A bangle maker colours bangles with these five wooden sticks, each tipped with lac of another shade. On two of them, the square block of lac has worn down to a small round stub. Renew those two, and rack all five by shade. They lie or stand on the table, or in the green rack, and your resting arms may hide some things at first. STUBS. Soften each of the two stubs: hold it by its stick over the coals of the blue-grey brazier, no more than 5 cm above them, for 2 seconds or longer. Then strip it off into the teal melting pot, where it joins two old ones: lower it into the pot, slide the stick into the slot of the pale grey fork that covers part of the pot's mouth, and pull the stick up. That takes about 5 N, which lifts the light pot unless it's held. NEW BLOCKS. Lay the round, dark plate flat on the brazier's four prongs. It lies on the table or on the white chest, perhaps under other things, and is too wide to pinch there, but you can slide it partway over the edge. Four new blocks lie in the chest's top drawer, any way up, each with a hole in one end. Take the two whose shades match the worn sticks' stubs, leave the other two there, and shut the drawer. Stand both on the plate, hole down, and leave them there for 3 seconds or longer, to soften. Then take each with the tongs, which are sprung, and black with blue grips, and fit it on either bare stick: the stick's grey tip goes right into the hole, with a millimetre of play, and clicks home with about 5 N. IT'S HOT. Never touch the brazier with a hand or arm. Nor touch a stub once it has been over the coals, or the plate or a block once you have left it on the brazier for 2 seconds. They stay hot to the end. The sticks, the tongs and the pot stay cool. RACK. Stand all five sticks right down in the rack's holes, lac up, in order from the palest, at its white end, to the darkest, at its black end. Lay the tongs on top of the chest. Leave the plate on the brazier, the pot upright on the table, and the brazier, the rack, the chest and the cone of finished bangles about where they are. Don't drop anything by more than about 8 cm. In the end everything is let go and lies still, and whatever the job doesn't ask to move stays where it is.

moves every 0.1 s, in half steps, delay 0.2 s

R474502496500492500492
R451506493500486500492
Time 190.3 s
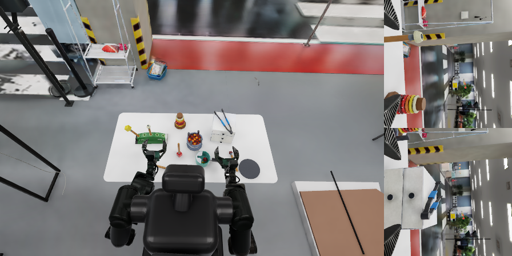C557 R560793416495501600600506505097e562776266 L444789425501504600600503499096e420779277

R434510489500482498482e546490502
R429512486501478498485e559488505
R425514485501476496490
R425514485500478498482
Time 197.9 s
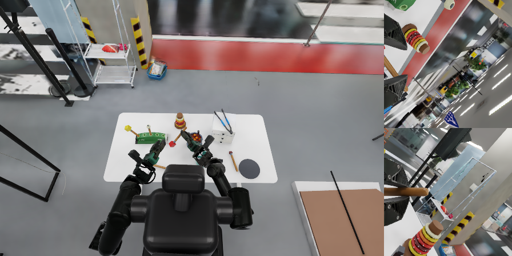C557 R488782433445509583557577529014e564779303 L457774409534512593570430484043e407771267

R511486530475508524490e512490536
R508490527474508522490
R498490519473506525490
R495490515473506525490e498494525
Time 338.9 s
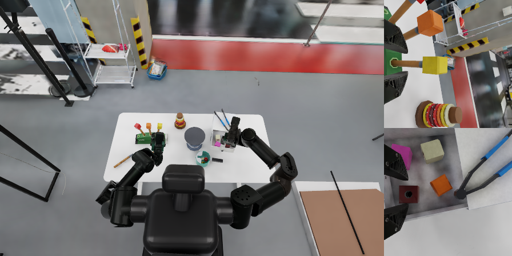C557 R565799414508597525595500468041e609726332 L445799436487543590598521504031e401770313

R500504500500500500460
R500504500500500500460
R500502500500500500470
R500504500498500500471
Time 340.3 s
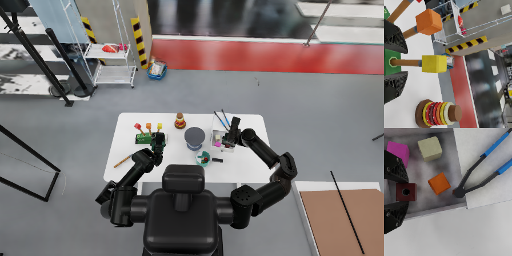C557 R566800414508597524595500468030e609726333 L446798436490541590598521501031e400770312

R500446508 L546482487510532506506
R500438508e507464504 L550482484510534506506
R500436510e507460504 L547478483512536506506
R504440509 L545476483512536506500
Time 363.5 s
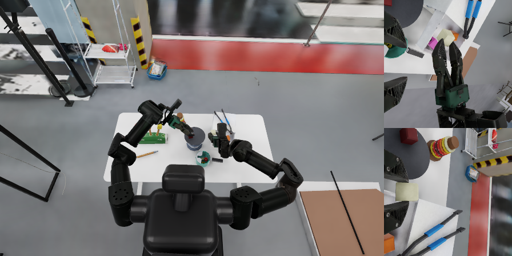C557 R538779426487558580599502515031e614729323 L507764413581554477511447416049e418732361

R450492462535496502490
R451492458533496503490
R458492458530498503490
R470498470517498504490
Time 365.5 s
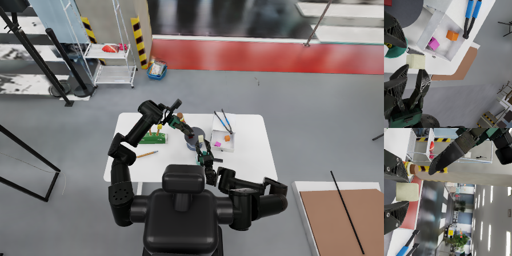C557 R518772409483504598598492517031e607749314 L507764413581554477511447416049e418732361

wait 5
L510508498500506500500
L521516495501512498500
L527520494501514498500
L525520494502512500500
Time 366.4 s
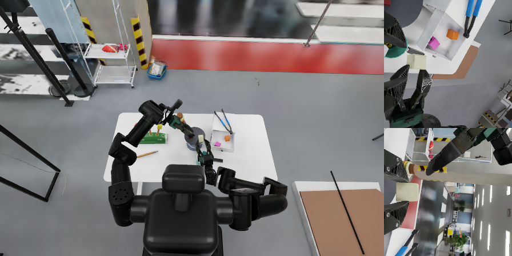C557 R519771410483504598598492517031e607749314 L508765413580554474508447415049e419732361

L520514497502510500500
L518510496
L514508497
L513506495
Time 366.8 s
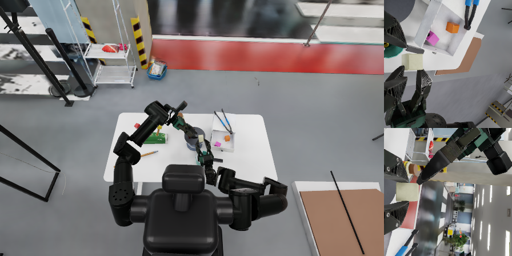C557 R519771410483504598598492517031e607749314 L513769412579553469501448415049e424731362

L511506495
L513506493
L513506493
L511502495e499494502
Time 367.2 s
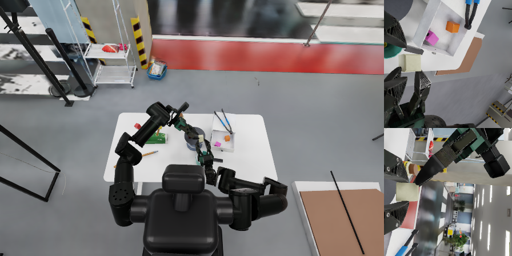C557 R519771410483504598598492517031e607749314 L515771411578554469501448414049e425732362

L505500497500500500460e497490503
L495500503500500502460
L497498503500500500460
L500498500500500500471
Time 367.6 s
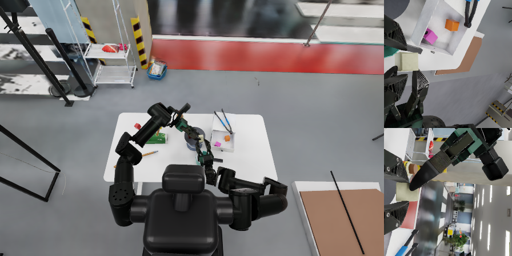C557 R519771410483504598598492517031e607749314 L517772410578553469501448415035e425732363

L500498500500500500471
L500498500500500500471
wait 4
R500500500500500500518
R500500500500500500518
R500502500500500500516
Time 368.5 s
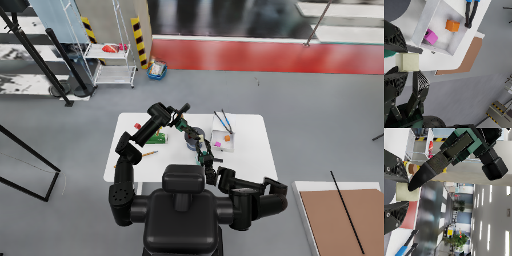C557 R519771410483503598598492517031e607749314 L517772411578554468501448415030e425731363

R500502500500500500507
hold
hold
hold
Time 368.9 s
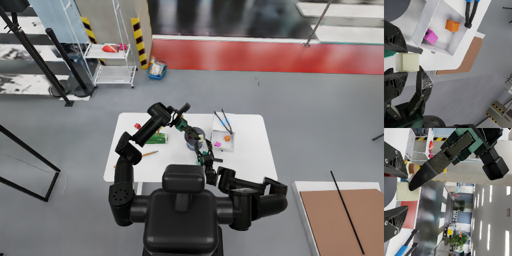C557 R519771410483504599598492517047e607749313 L517772411578554468501448415030e425731363

hold
R503500477 L491494504
R507498457 L483488508
R507500449 L480488511
R507500451 L480490511
R503502470 L487504522509496502490
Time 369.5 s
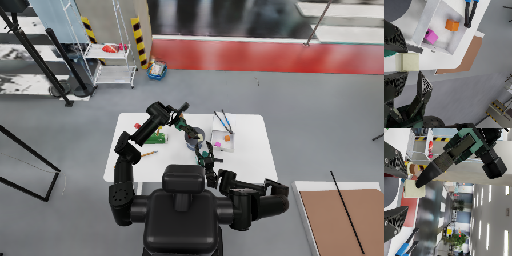C557 R520771405483503599598492517047e609748312 L515770411578553468501448415030e424731363

R500502490 L495516532518492506490
L503530538522490507490
L508538545527490508490
L511546547527490510490
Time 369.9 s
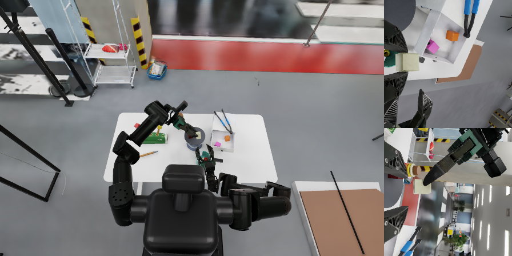C557 R520771400483503598598492517047e610747309 L513771416578558476506455411030e423731362

L513546546527490510490
L514544542527490508490
L512540534524492507490
L511530522518494506490
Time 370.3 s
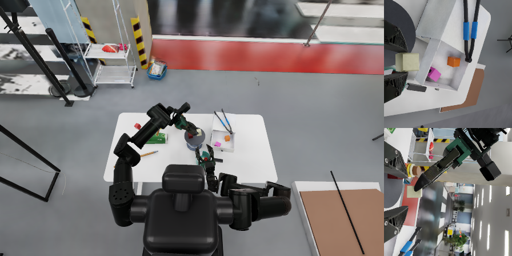C557 R520771400483503598598492517047e610747309 L514780427574567496516476404030e423734361

L510524518513494505490e500504498
L510522516511496504490e500502498
L502522516512496506490
L501518514509496504490
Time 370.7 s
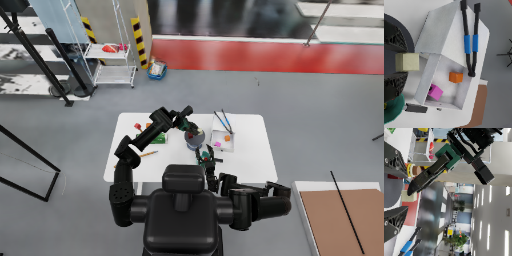C557 R520771400483503598598492517047e610747309 L516786433572569508522489403030e423737360

L504514507507498503490
L504512509507498503490
L506512507507498503490
L505514505507498503490
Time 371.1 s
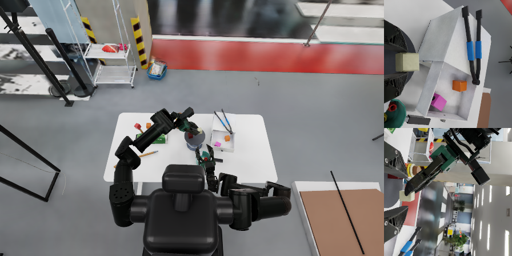C557 R520771400483503598598492517047e610747309 L516789436569570515525496403030e423738359

L505512505
L504508501
L500504502
hold
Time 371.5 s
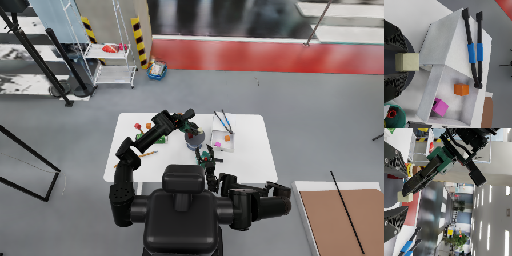C557 R520771400483503598598492517047e610747309 L517791437568571518526499403030e424739359

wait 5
L500512500501500504490
L500522498499500506490
L500526498497500507490
L498526500497500507490
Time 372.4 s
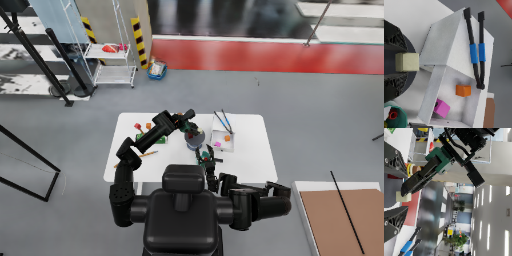C557 R520771400483503598598492517047e610747309 L517793437567572518526500403030e424740359

L498520500
L500514500
L500512500
L500514498
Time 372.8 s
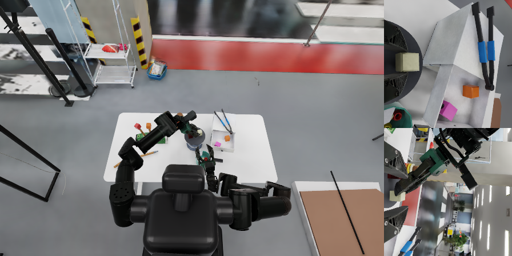C557 R520771400483503598598492517047e610747309 L517797437565574517526500403030e427740359

L500510500500498500517
L500504500500498500517
L500500500500500500515e497492503
L500500500500500500506e497492503
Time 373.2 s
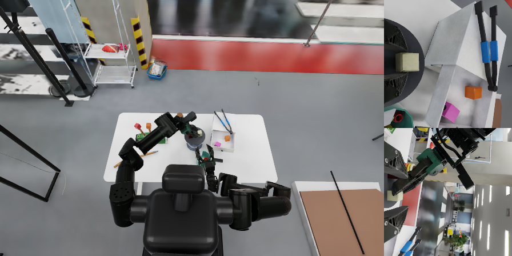C557 R520771400483503598598492517047e610747309 L516799437565574517526500403035e427740359

L495500505
L495500503
hold
hold
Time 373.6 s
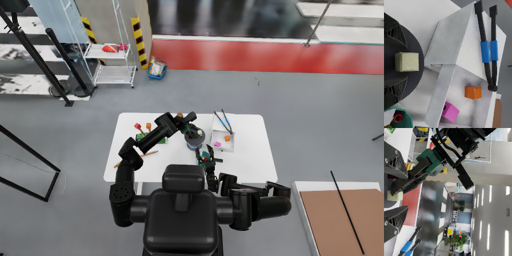C557 R520771400483503598598492517047e610747309 L517799437565574517526500403045e426740359

L495490497
L489478496
L485468497
L483464498
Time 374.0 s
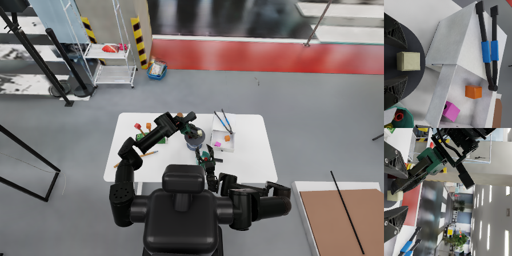C557 R520771400483503598598492517047e610747309 L516799437564575517526499404045e425739359

L481454496
L479444497
L481448498
L485458497
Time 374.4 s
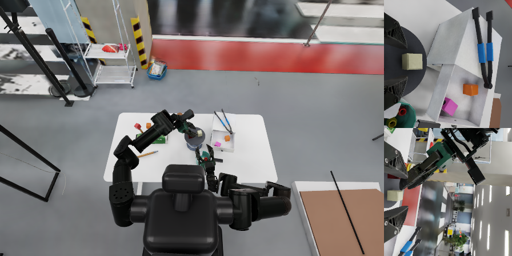C557 R520771400483503598598492517047e610747309 L512791436564575517527499404045e421737359

L493476497
L500488500
hold
hold
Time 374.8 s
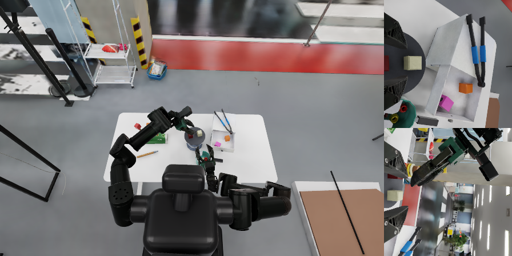C557 R520771400483503598598492517047e610746309 L509785435564574518527500404045e418734360

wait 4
R518516498496504501491 L476506493497500507500
R536532496494510501491 L452512488494500512500
R552548492492514502477 L438516488495500515500
R553554488490514502481 L431520485496500517500
R553554488490514502487 L432522483494500518500
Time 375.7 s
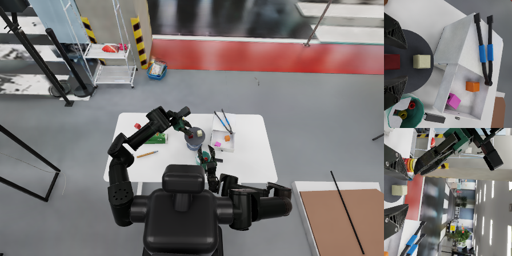C557 R525774400488505599599494513039e611746308 L503786433561578515526498404045e415733360

R553552488490512502480 L431524485494500518500
R555554487490514502484 L433526487496500517500
R558554487490514502489 L431528485496498517500
R535538490494508501500 L457518490496498511500
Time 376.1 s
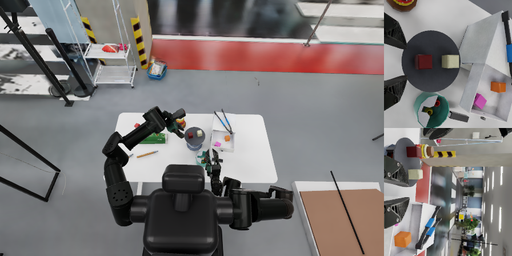C557 R536783398497511599600497503015e612746304 L489790430551586512526497404045e409730359

R535536492494508501500e499506480 L455518490497498513500
R543542490492512502500e499508478 L443524486495500515500
R553550488492514502500 L431530485494498518500
R533532492494508501500 L455520492497498513500
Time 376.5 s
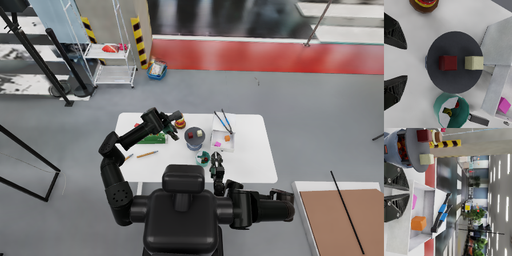C557 R545791396504516599600498496006e612746302 L479795427542590509528497404045e406728358

R524524497496506501500 L457518490498500511500
R524520499497508503500 L443522484497500515500
R528526498496510501500 L428530484494498518500
R516516498 L457518490496498511500
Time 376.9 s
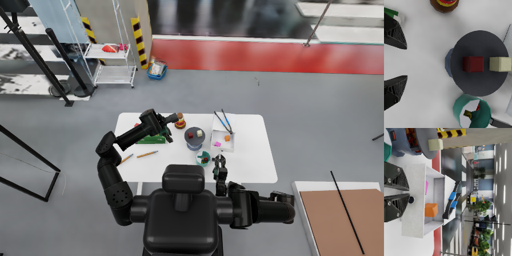C557 R552797395511519598599499489006e612746299 L468799425533594507529497404045e402726357

R506510499 L455518490497498513500
R502504500 L443522484497498515500
L432528481496498517500
L454520488496498511500
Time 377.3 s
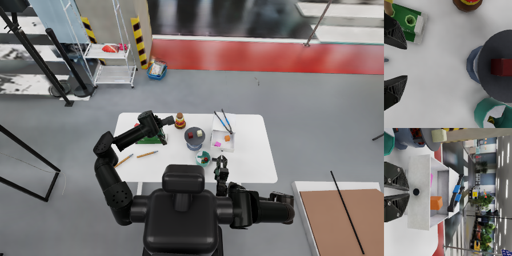C557 R555799395514520597599499486006e612747299 L457803422523597505530497405045e400725356

Re499504488 L456518488496498511500
Re499504486 L441522485495498515500
L430528481496498519500
L456520488497500513500
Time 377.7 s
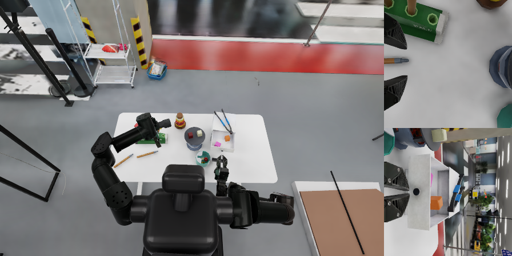C557 R555799395514520597599499486006e612747298 L446808419514599502532498405045e397724354

L460518487496500511500
L454520488499498513500
L453522484497498513500
L464518488496500509500
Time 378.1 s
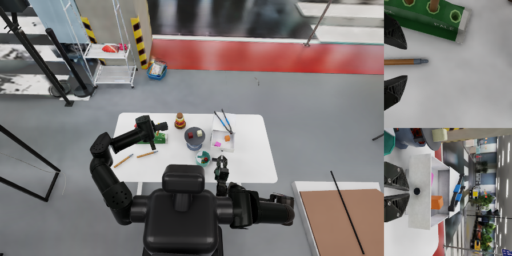C557 R555800395514520597599499486006e612748298 L436812416504600500533499406045e395723353

L471514490497500507500
L474512496499498506500
L483512496499500506500
L485512495
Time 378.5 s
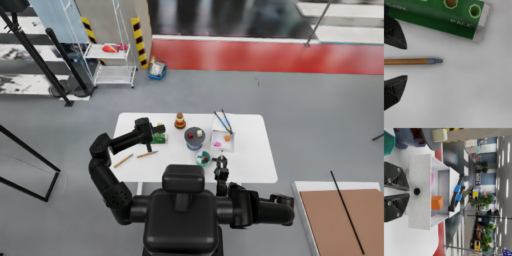C557 R555800395514520597599499486006e612748298 L430815413498600498534499406045e394723353

L487510495499500504500
L485510495499500506500
L487510495
L489508498499500504500
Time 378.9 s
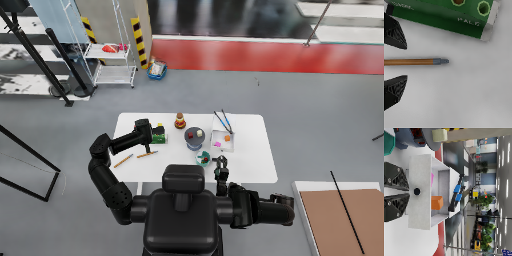C557 R555800395514520597599499486006e612748298 L427817412494600497534499406045e394723352

L492506500
L498504499
L498500500
hold
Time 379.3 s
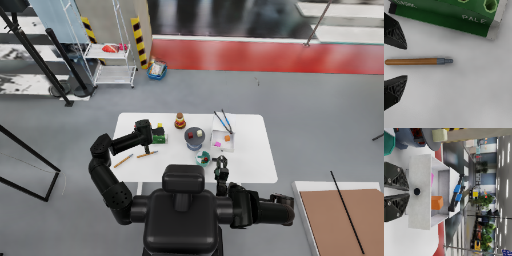C557 R555800395514520597599499486006e612748298 L425818412492600497534500406045e394724353

hold
R500500510
R501500520
R504498528
R505498530
R506498525
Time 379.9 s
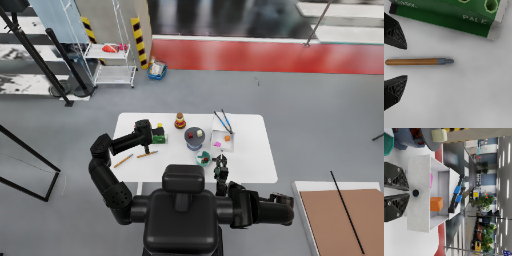C557 R554800397514521597599500486006e611748298 L425818412492600497534500406045e394724353

R507498521
R506500519
R506500519
R508500535
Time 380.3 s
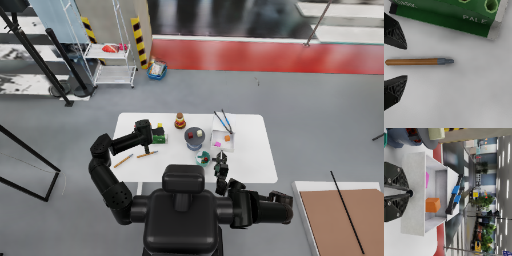C557 R555800402514521597599500486006e611749300 L425818412492600497534500406045e394724353

R509498549
R512494559
R512494561
R514496562
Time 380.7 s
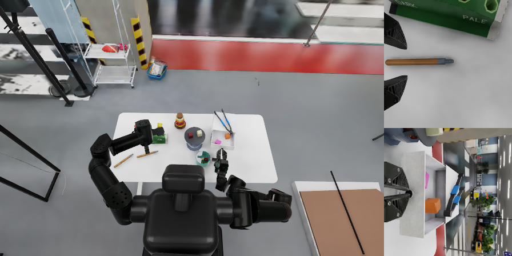C557 R555800409513521597599500486006e610750302 L425818412492600497534500406045e394724353

R514496562
R514494560e485514514
R513494557e485514514
R512496536
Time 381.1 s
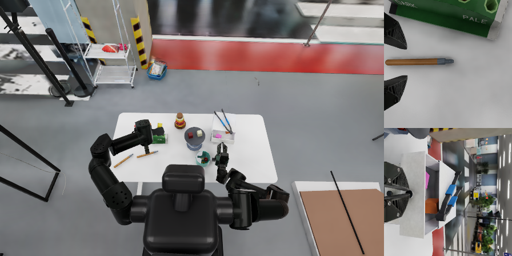C557 R557800421513521597599499487006e607751307 L425818412492600497534500406045e394724353

R511498530
R510500533
R510498533
R508496525
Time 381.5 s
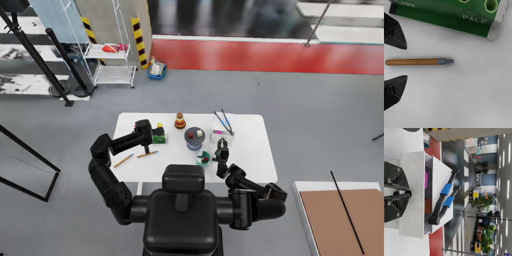C557 R558800428513521597599500486006e605753309 L425818412492600497534500406045e394724353

R506496519
R506498519
R506498517
R507498515
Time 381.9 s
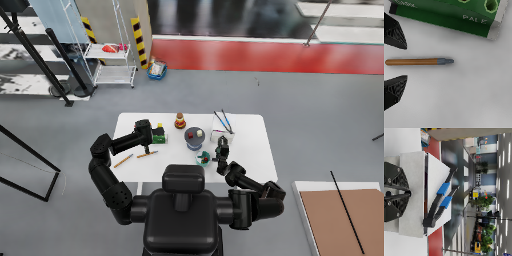C557 R559800432513521597599499486006e604754311 L425818412492600497534500406045e394724353

R506498517
R506498517
R506498509
R505498505
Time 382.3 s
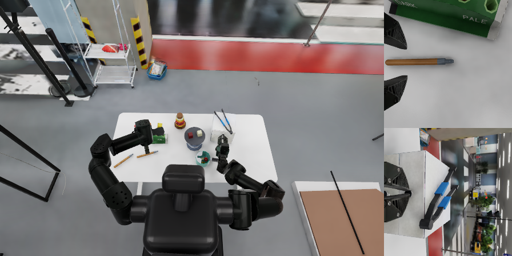C557 R559800435514521597599499486006e603754312 L425818412492600497534500406045e394724353

R505500503
R505500503
R505498503
R504498501
hold
R500500482
R495500462
R491504453
R490506455
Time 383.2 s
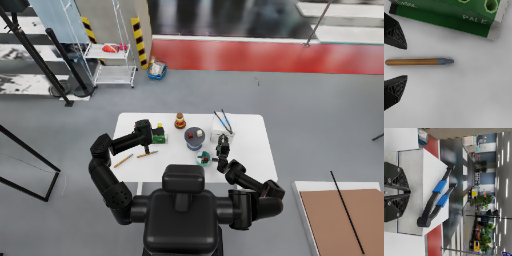C557 R560799434514520597599499485006e604754312 L425818412492600497534500406045e394724353

R487492478492494500505
R483480498485490497505
R480448521482484494517
R472432531480478492515
